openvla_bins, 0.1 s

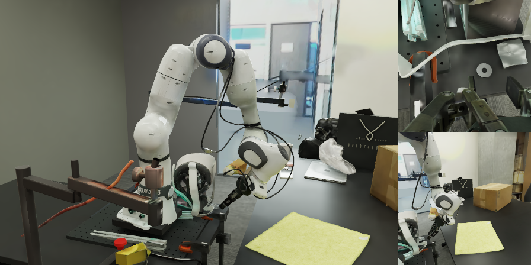R 106 298 1295, -59 66 47, 48 -18 86, 40. Camera 613, 0 -98 -21

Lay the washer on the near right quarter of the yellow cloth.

124 130 131 128 128 128 124
